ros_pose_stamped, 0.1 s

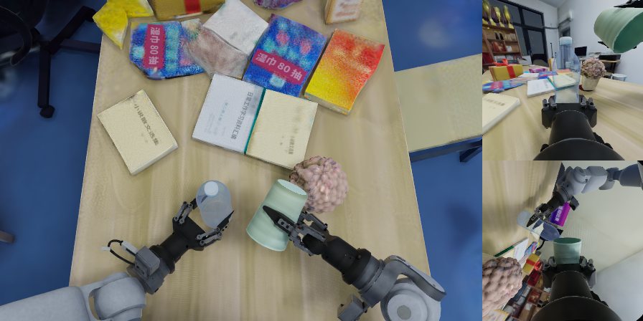R 340 -68 253, 59 80 7, -45 26 85, 72. L 395 34 66, 72 -65 -26, -67 -74 0, 69. Camera 141 -11 986, 36 0 -93, -1 -100 0
right_pose: {position: {x: 0.3399, y: -0.0676, z: 0.2526}, orientation: {x: 0.033, y: 0.681, z: 0.608, w: 0.407}}
right_gripper: {position: 0.0721}
left_pose: {position: {x: 0.3950, y: 0.0339, z: 0.0657}, orientation: {x: 0.740, y: -0.285, z: 0.569, w: 0.217}}
left_gripper: {position: 0.0686}

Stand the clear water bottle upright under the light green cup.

right_pose: {position: {x: 0.3440, y: -0.0340, z: 0.2766}, orientation: {x: -0.122, y: 0.652, z: 0.544, w: 0.513}}
right_gripper: {position: 0.0549}
left_pose: {position: {x: 0.3912, y: 0.0321, z: 0.0561}, orientation: {x: 0.741, y: -0.287, z: 0.566, w: 0.219}}
left_gripper: {position: 0.0553}
